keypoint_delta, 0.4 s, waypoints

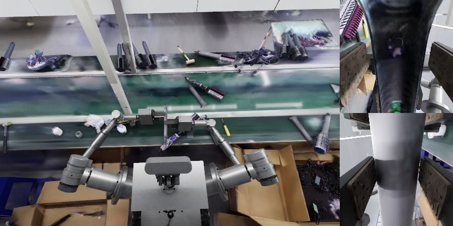R -29 1088 488, -100 0 -3, 0 100 0, 41. L -47 1087 543, 100 1 2, 1 -100 1, 58. Camera 1287, -1 89 46, 100 1 0

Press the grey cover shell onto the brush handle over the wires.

R501497495497521508503508505 L497500499501489499498520499
